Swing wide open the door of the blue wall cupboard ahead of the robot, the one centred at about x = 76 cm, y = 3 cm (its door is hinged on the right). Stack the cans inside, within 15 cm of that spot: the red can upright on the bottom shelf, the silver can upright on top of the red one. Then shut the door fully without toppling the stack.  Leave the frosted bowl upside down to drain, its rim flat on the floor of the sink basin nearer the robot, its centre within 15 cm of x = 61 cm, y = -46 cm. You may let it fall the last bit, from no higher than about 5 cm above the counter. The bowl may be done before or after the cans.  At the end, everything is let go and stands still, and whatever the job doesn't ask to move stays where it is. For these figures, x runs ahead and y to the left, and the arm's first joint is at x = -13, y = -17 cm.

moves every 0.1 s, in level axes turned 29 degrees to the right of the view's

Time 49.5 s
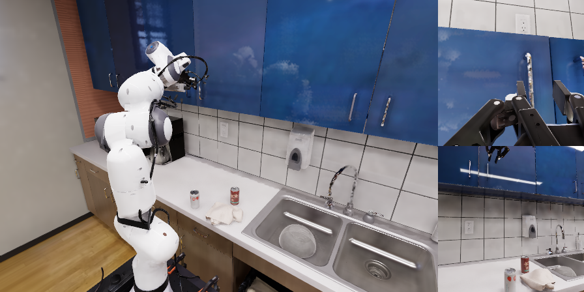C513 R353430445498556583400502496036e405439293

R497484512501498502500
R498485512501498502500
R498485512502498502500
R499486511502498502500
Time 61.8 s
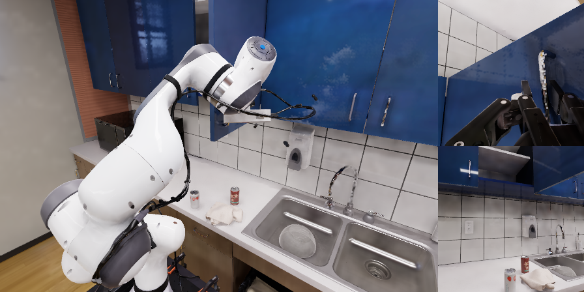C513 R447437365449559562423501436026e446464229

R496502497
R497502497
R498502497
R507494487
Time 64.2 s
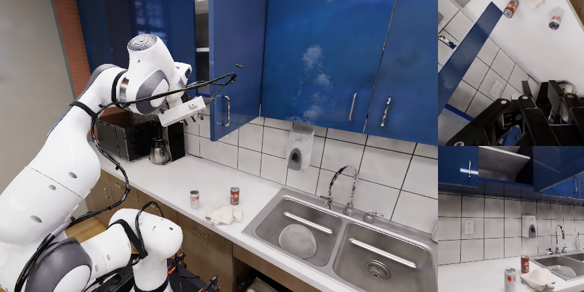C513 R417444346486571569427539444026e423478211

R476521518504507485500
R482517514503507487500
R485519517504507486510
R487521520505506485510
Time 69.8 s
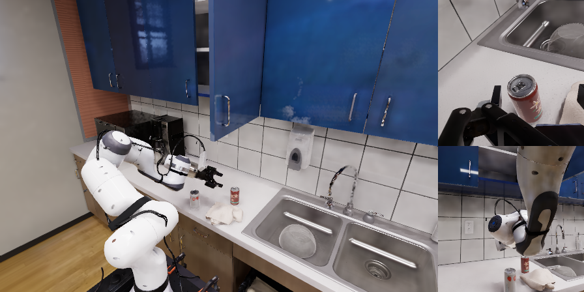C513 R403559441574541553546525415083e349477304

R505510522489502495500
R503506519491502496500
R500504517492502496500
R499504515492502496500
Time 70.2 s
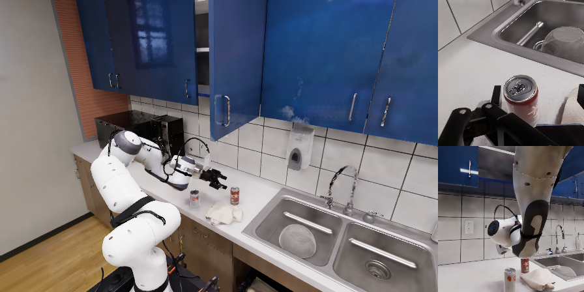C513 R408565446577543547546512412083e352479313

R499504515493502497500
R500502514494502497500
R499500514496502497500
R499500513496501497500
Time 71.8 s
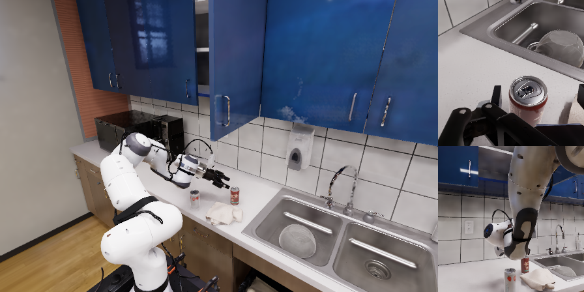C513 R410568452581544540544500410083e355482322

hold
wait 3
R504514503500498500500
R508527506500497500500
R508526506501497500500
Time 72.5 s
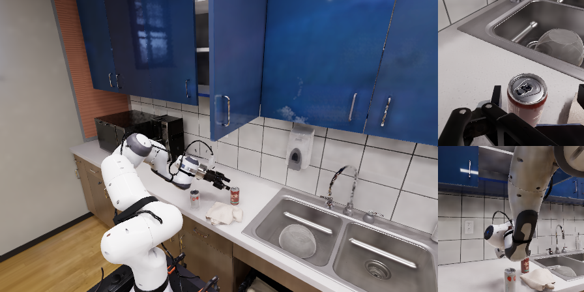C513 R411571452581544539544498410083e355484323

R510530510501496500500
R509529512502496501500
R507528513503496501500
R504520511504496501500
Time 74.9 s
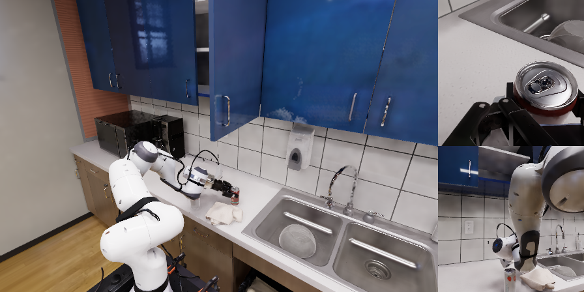C513 R419586458578544544549500413058e355495331

R501498501500500500460
R501498501500500499460
R501498500
R501498500
R500498500
R500498500
R500498500
R500498500
R500498500
R500498500
R500498500
R499498500
R499498500
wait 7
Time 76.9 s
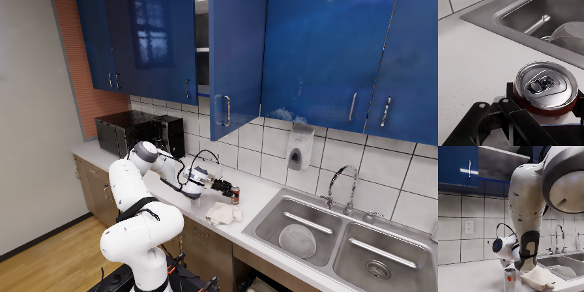C513 R419585459578543544549500413058e355495331

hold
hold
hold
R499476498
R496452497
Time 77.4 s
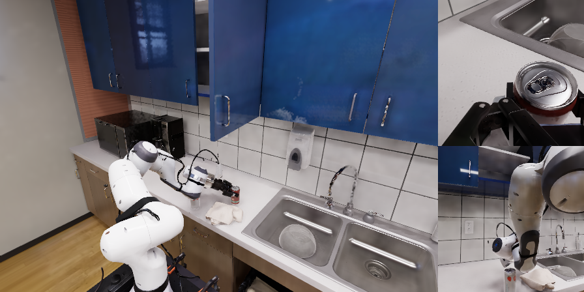C513 R420582459579542544549500413058e355494330

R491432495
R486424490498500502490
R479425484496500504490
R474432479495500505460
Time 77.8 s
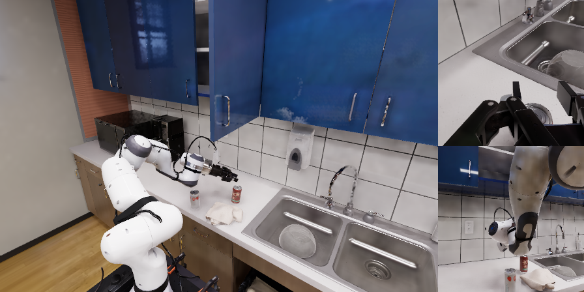C513 R415557460581538546549502413041e355485323

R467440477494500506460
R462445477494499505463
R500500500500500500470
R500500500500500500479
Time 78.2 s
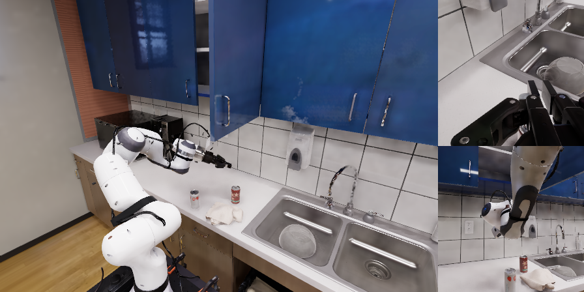C513 R407541457580539545548502412007e356475316

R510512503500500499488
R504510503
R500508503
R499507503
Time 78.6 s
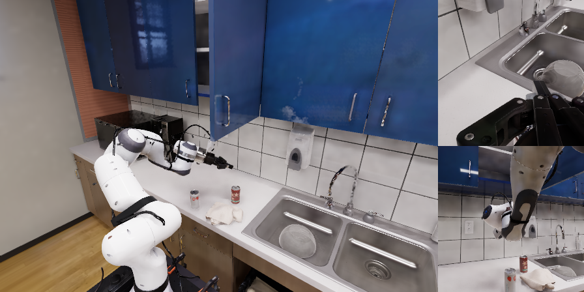C513 R410542457582537544547501412000e356476317

R499507503
R499520503499498502521
R501534502499498503521
R503545501498498503540
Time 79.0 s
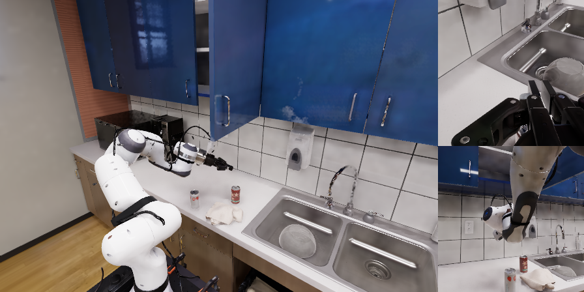C513 R409546457580538546549501413015e355477317

R504551501497499504533
R503539501498499503524
R502536501498499504537
R500532501498500504529
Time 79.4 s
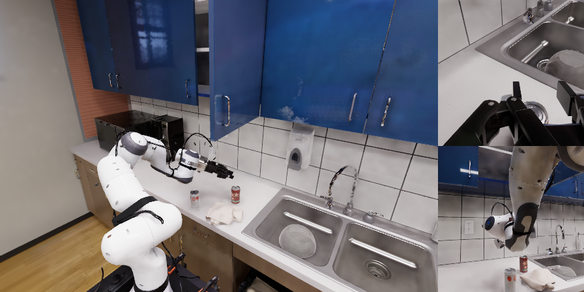C513 R410556458580539546550500414049e354482320

R499532500498500505520
R499525500499500504511
R499523500499500504525
R499521500499500504522
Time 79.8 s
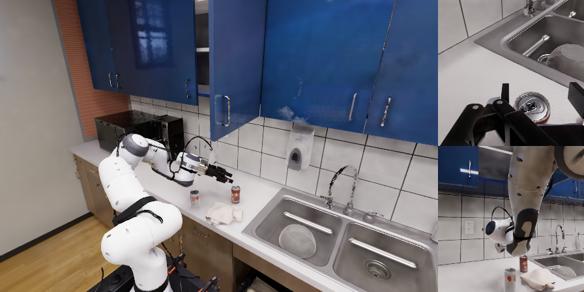C513 R411562457579540546551499414072e354484322

R499521500499500504520
R500520500499500504510
R500519500499500504500
R500519500499500504500
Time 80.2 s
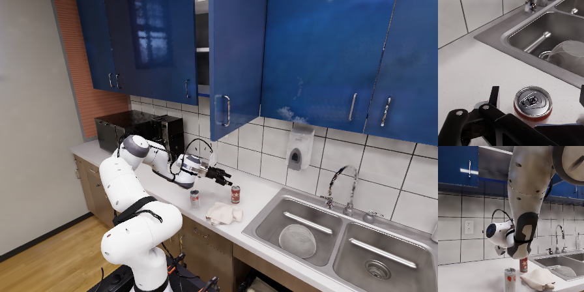C513 R411566458578541547551499414087e353486322

R499519499499501504500
R499517499499501504500
R499514499499501504500
R498511500499500504500
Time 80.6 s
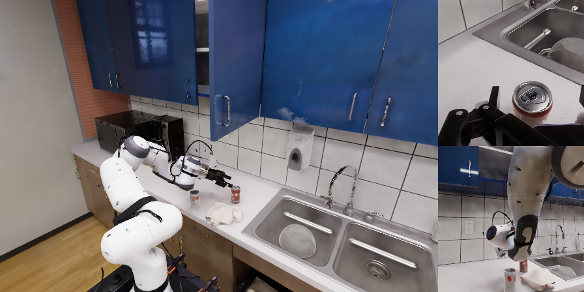C513 R411568457578541546551499414087e353487323

R498509501499500504500
R498508500499501504500
R499508500499501504500
R499507500499500503500
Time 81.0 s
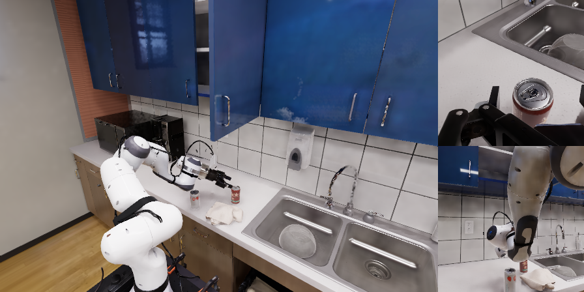C513 R411570457578543546551500414087e353487323

R499504501
hold
hold
hold
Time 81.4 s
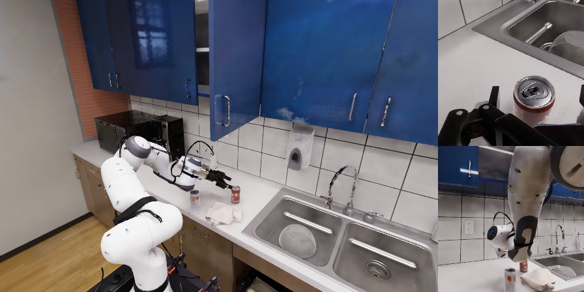C513 R411571457577544546551501414087e353487324

hold
hold
hold
hold
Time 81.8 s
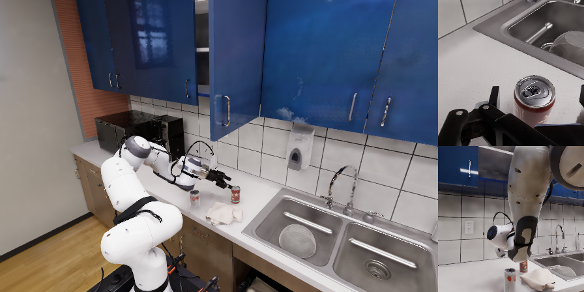C513 R411571458577544546551500414087e353487324

hold
hold
R503513501500501500500
R506525502
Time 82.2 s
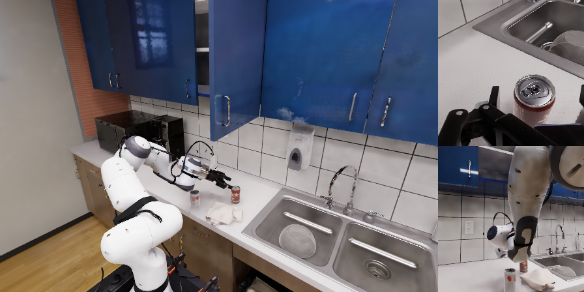C513 R411572457577545546551500414087e354488324

R508530503500501499500
R511530507
R511526509501501497500
R510522510502501497500
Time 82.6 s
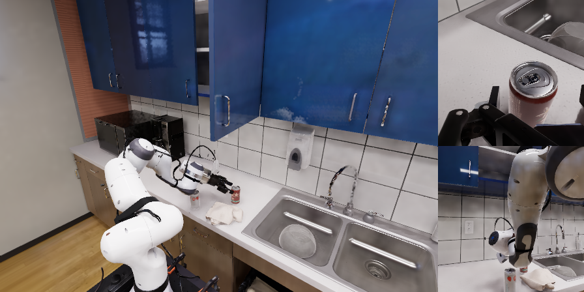C513 R413580457577546544550498414087e354491328

R509518510503501497500
R509513510503500498500
R509510510503500498500
R509507509503500498500
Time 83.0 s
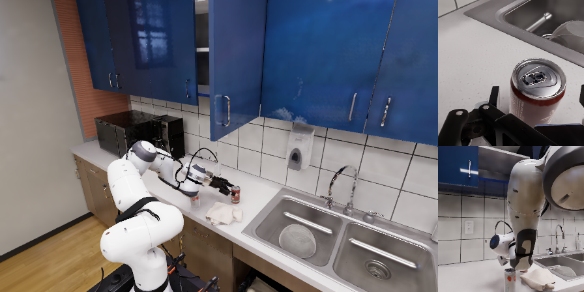C513 R416583459577546544550497414087e355494330

R509506509503500498500
R509506508503500499500
R508506508503500499500
R506505506503500499500
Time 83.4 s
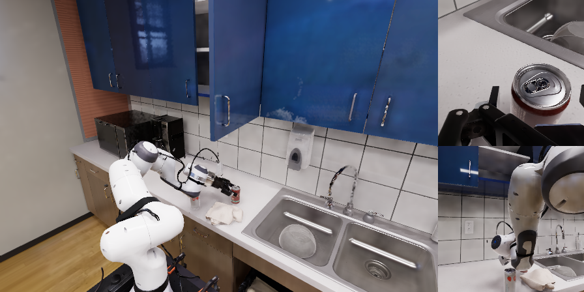C513 R418584461577546544550498414087e356495332

R504504505503500498500
R502504504503500498500
R501504503503500498500
R501503503503500498460
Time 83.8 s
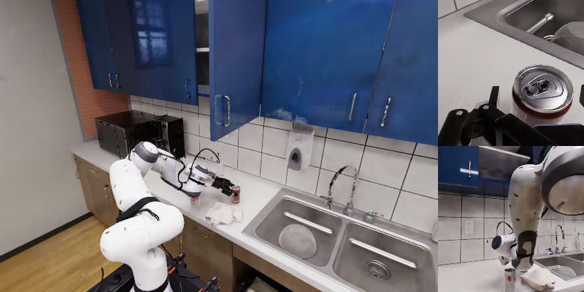C513 R419584461577546544550498414086e356496332

R501503502503501498460
R501503502503501499460
R501501502502501499460
R501499501501500499460
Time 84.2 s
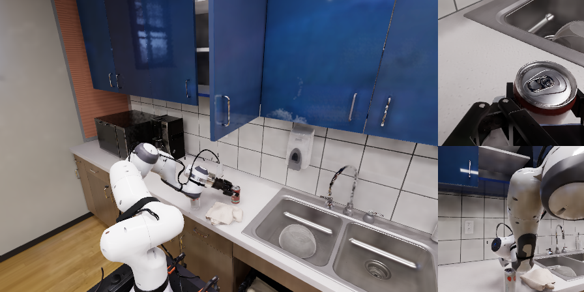C513 R418585462578545544550499413058e355497332

R501498501501500499460
R501498500501500499460
R501498500500500499460
R501498499
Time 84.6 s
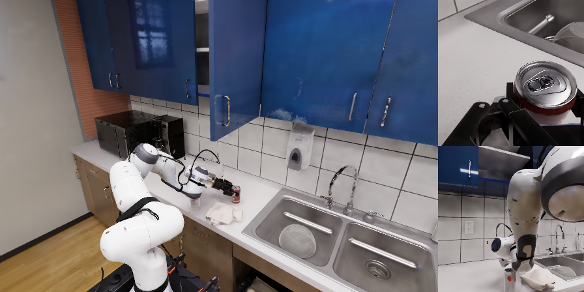C513 R419585462578544545550499413058e355498332

R500498499
R500498499
R500498499
R500498499
R500498499
R500498499
R500498499
R500498499
R500498499
R501498499
R501498499
R501498499
R501499499
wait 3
R498476497
R496452496
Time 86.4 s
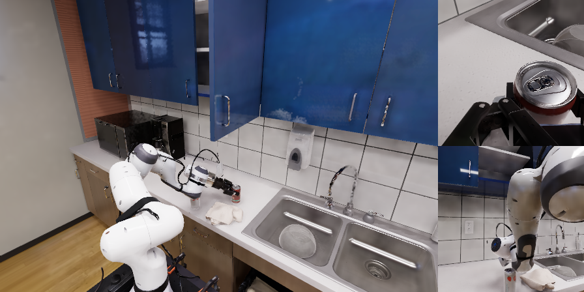C513 R419582462579542545550499414058e355497331

R491432494
R486422490
R478423485498501504490
R473427482497501504490
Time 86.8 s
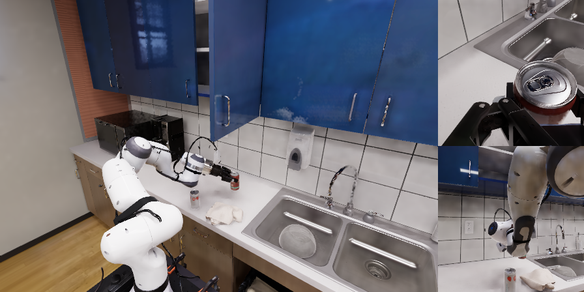C513 R415559462580540546550500413058e354487324

R466433480497500504490
R461436480497500504490
R459438480497500503490
R458438481497500503490
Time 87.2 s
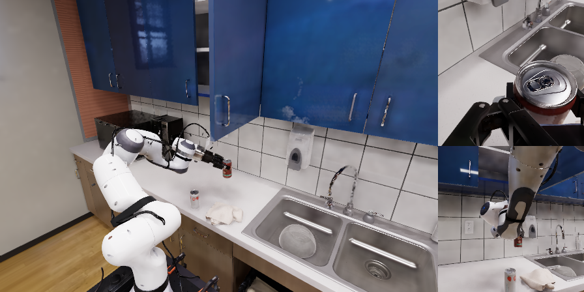C513 R404539456580541544549500413058e355476314

R458436484498499502490
R458434487
R460431489
R463429491
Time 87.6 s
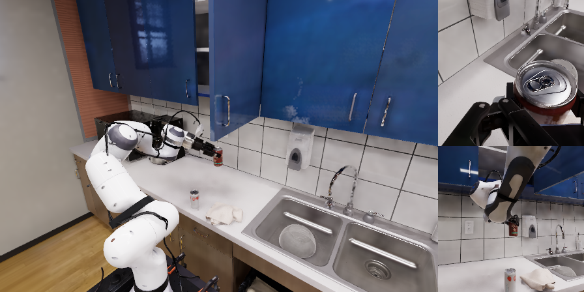C513 R391520451579542544549499413058e357468306

R468426493499498502490
R472423495499497502490
R480421497499496502490
R485419498499496502490
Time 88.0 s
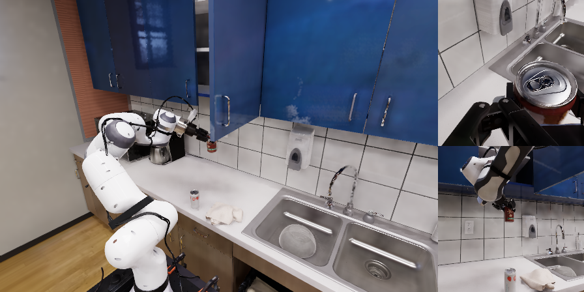C513 R384498448579542545550499414058e360463302

R493418500499495502490
R498416502499494502490
R504416503499493501490
R508416504499493501490
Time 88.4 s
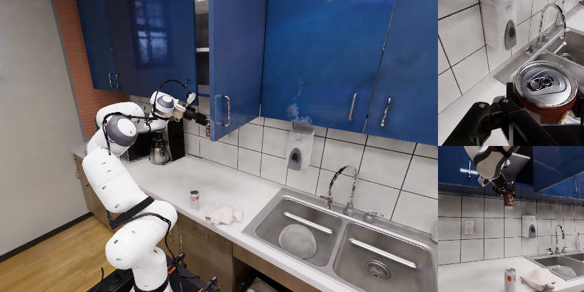C513 R384478448576543548553499415058e364459300

R511415505499492500490
R513415505500492500490
R514414506500492500490
R514413507501492500490
